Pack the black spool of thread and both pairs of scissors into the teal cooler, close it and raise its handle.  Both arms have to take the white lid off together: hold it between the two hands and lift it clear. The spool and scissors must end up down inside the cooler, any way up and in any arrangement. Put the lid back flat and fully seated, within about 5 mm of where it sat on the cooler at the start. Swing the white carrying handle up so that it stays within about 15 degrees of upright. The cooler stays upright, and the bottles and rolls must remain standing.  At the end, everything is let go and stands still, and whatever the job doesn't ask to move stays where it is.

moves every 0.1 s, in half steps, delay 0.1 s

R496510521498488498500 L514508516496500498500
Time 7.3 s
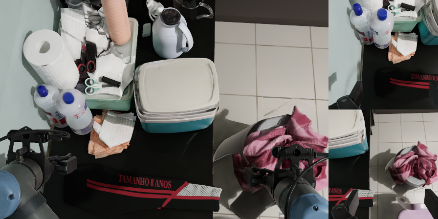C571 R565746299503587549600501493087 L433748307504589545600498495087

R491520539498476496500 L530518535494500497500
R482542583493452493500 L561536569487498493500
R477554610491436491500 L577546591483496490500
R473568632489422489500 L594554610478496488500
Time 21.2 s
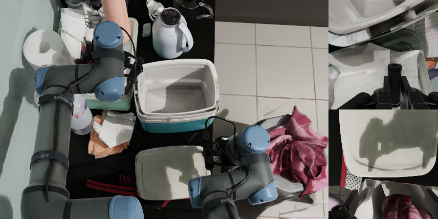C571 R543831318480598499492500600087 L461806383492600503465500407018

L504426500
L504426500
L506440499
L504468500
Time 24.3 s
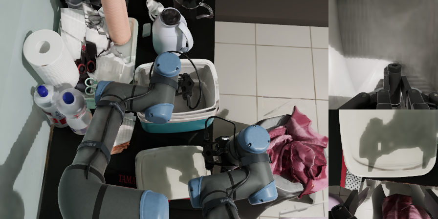C571 R543831318480598499492500600087 L497838375490599500507500400018

L498506496500500500513
L500502500500500500508
hold
hold
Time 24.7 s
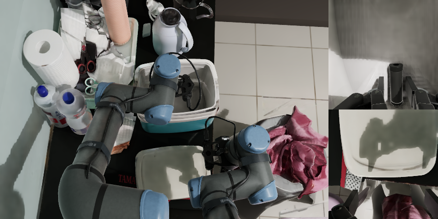C571 R543831318480598499492500600087 L497840374490599500507500400031

L500478500
L500454500
L500402500
L500372500
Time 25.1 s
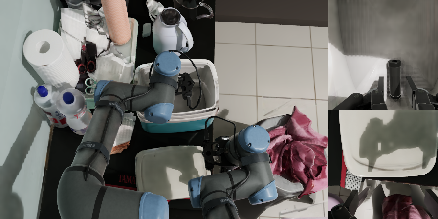C571 R543831318480598499492500600087 L497836374490599499507500400032

L500346502
L500346502
L500344502
L500346500
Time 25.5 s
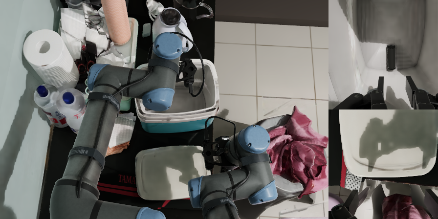C571 R543831318480598499492500600087 L497811374490599499507500400032

L486348502
L472350503
L420406507504496514514
L380462508509492527514
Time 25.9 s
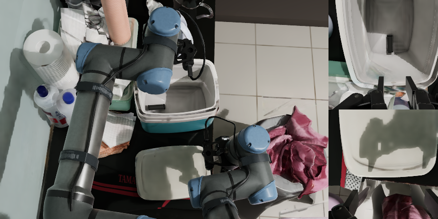C571 R543831318480598499492500600087 L493781375489599500507500400032

L348514510510492535526
L348524510510492531514
L358540511507494525520
L368546510509494521509
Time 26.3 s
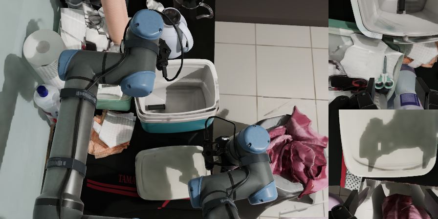C571 R543831318480598499492500600087 L471781376472596504511507401057

L393556511505496511507
L407562511
L437554510
L455546507
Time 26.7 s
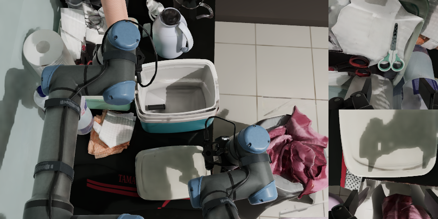C571 R543831318480598499492500600087 L448791378463593507513512402066

L480524502
L490514501
L500506500
L500504500
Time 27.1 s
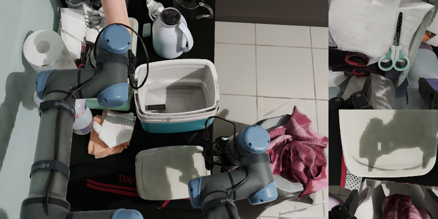C571 R543831318480598499492500600087 L444795379463593507513512402066

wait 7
L498510500
L496518502
L490536503502502502500
L488546503
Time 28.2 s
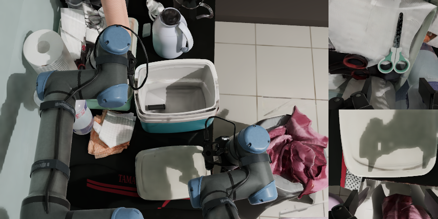C571 R543831318480598499492500600087 L443798379463593507513512402066

L488548503
L490540503
L492532503
L492528501
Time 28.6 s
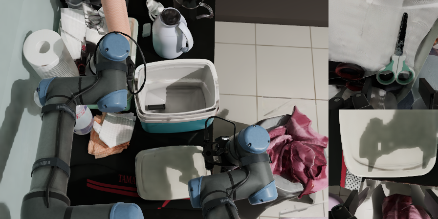C571 R543831318480598499492500600087 L441806380463592508512513402066

L494518501
L496514500
L498506500500500500460
L500502500500500500460
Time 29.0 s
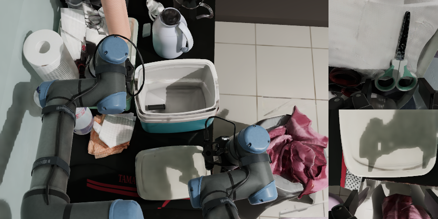C571 R543831318480598499492500600087 L440809380463592508512513402066

L500500500500500500460
L502498496500500500460
L502498498500500500460
L502498496500500500460
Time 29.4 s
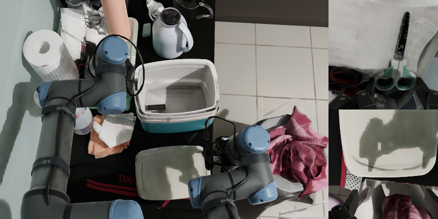C571 R543831318480598499492500600087 L440809380463592508512513402057

L504488498
L508476497
L516448496
L520424498
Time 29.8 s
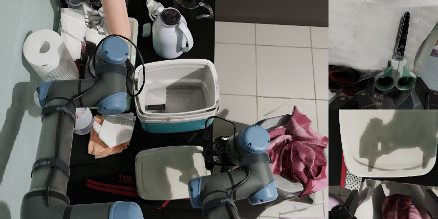C571 R543831318480598499492500600087 L441807379463592507512513402057

L520424500
L516436498
L510464499
L504480500
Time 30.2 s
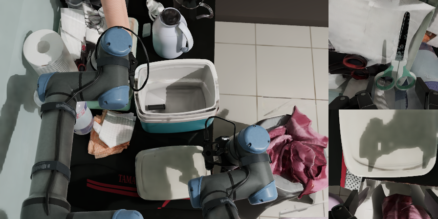C571 R543831318480598499492500600087 L444796379463592508512513402057

L500494502
L500494502
L500494502
L500494500
L502496500
hold
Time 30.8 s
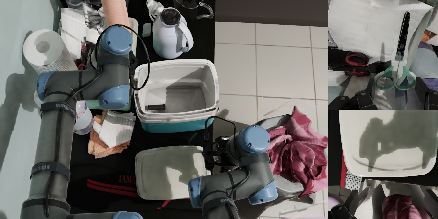C571 R543831318480598499492500600087 L444794379463592508512513402057

hold
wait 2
L512488501
L526474499
L560448497
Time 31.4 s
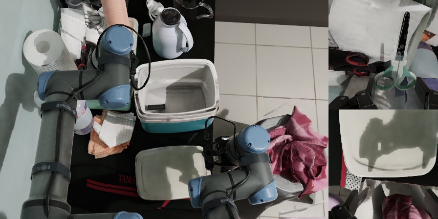C571 R543831318480598499492500600087 L446793379463592508512513402057

L582432494
L612436493497500492490
L624454491494502487490
L640478491491504479490
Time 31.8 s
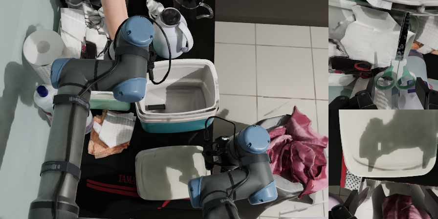C571 R543831318480598499492500600087 L461782378465593507512512401057

L644490491491506479490
L648498492491506477490
L648498490491506477490
L636522492491506477490
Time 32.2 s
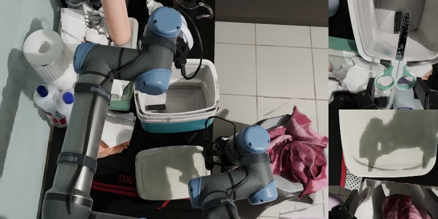C571 R543831318480598499492500600087 L488779376478598503510506401057

L626546491491506477490
L582588494492504487490
L548610498497502494490
L514630498
